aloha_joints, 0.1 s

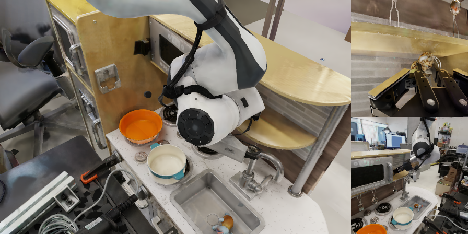R joints 24 36 -26 -117 141 138 -145, 710 30 276, 81 34 -48, -39 92 1, 22. Camera 211 -333 777, 43 58 -69, 81 -59 0
[0.414, 0.627, -0.462, -2.041, 2.459, 2.400, -2.533, 0.26]

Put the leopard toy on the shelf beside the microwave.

[0.421, 0.635, -0.466, -2.030, 2.497, 2.394, -2.558, 0.70]
